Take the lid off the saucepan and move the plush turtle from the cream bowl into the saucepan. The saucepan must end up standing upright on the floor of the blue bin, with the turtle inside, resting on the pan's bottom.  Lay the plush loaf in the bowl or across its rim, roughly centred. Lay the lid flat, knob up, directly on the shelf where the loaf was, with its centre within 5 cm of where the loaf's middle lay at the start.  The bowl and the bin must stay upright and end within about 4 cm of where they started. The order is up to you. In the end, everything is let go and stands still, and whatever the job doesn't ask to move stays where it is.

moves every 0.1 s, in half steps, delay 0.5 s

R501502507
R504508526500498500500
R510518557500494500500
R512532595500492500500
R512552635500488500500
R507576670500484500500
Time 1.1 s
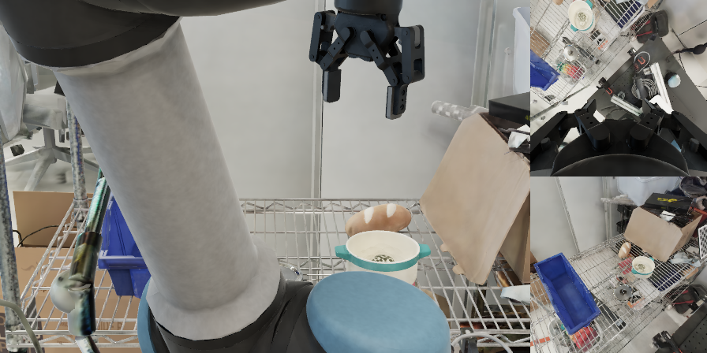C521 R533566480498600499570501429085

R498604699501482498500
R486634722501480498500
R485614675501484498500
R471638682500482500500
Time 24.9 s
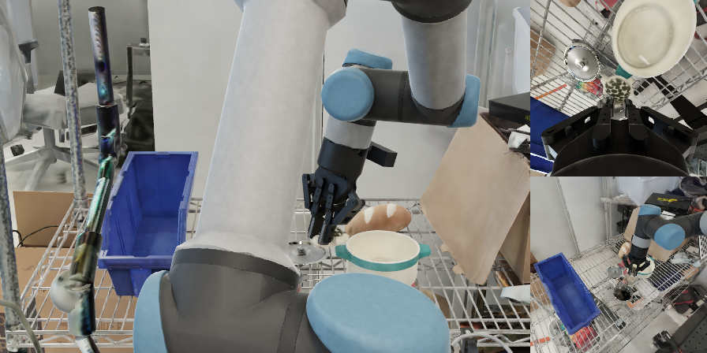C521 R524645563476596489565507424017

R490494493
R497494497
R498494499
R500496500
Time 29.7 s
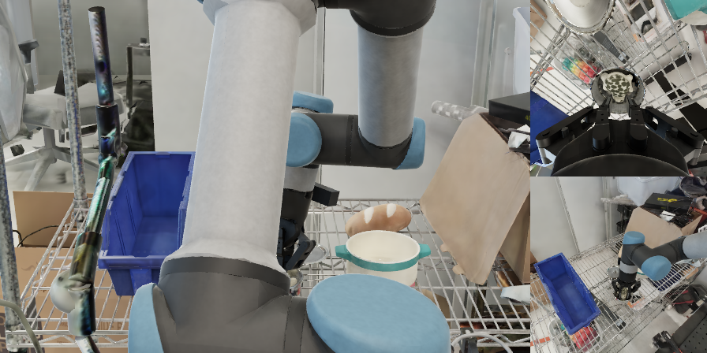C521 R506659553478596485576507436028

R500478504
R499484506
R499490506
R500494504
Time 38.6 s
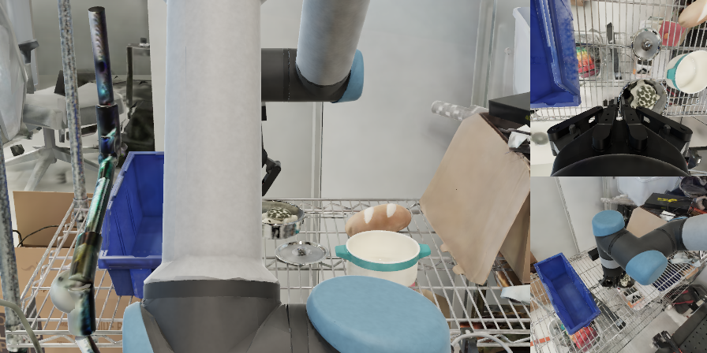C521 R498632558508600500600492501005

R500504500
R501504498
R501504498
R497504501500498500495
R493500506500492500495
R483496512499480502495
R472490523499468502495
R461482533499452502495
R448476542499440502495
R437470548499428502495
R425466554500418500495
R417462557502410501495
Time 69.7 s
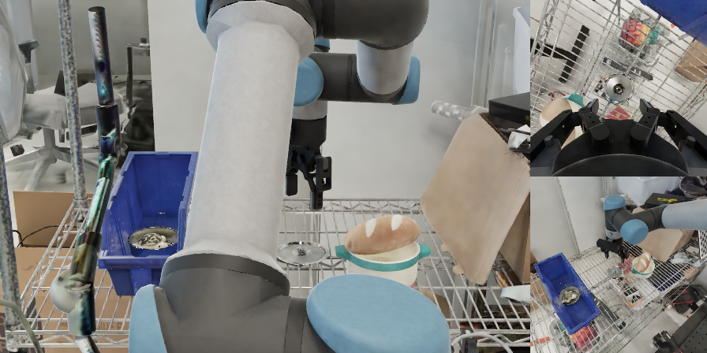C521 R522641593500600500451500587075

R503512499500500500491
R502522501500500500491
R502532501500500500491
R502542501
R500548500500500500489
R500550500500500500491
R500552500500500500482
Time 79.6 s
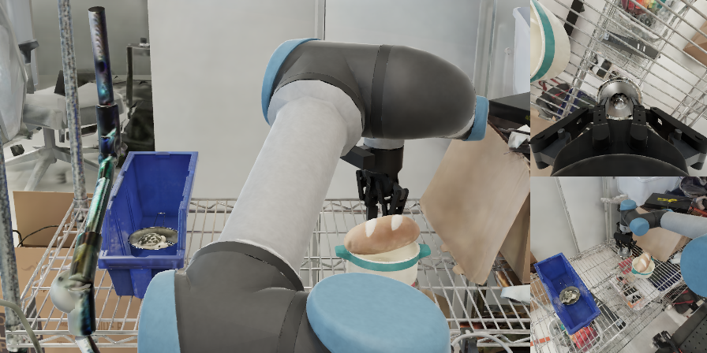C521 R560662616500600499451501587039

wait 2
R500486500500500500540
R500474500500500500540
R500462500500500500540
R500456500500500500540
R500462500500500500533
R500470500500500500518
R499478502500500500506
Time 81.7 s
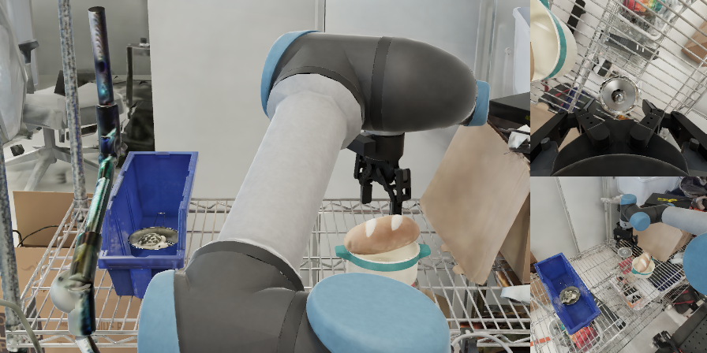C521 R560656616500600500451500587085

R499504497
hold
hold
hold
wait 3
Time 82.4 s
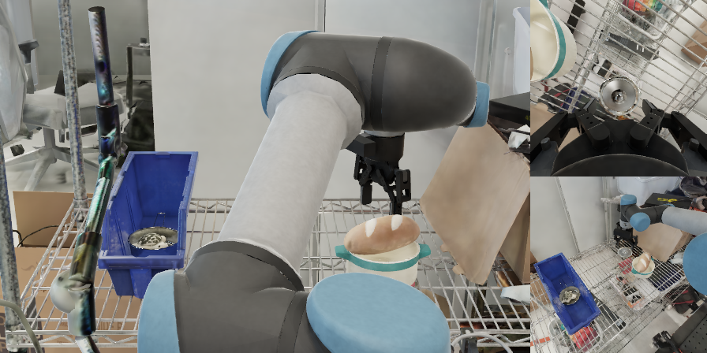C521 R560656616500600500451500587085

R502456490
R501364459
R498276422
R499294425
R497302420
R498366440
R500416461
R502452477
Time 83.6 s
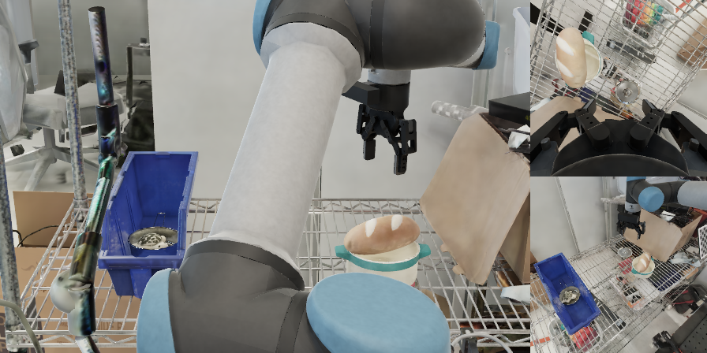C521 R559628606500600499451501587085

hold
hold
hold
hold
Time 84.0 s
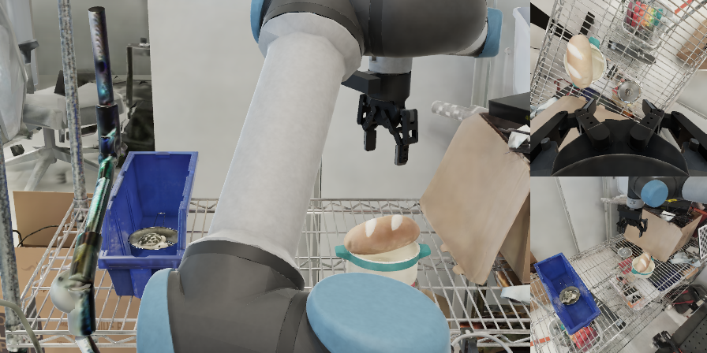C521 R559624604500600499451501587085

hold
hold
hold
hold
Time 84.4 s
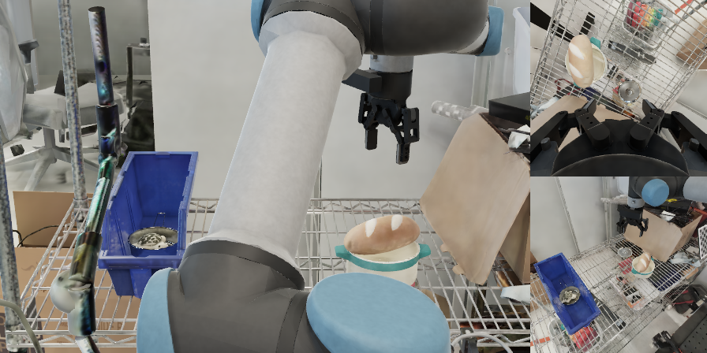C521 R559624603500600499451501587085

hold
hold
hold
hold
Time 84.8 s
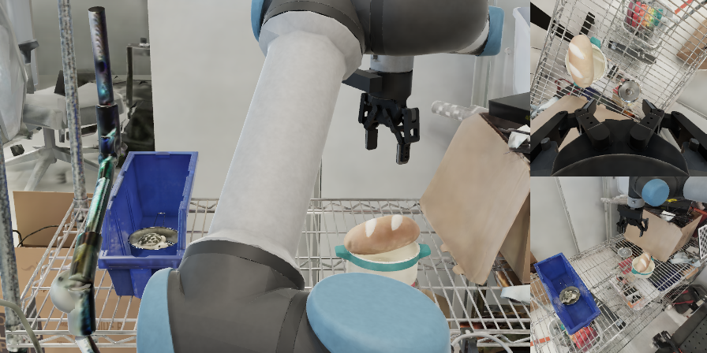C521 R560624603500600499451501587085

hold
hold
hold
hold
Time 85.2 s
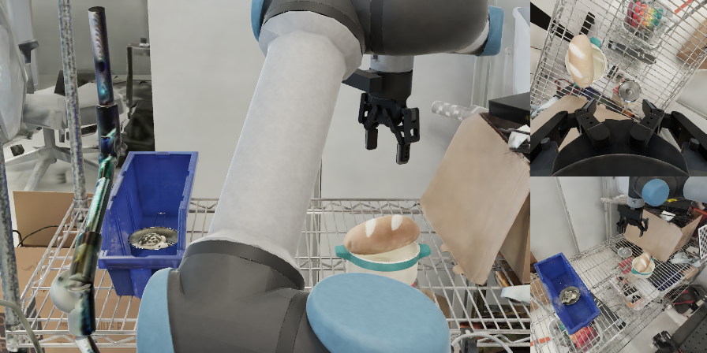C521 R560624603500600499451501587085

done
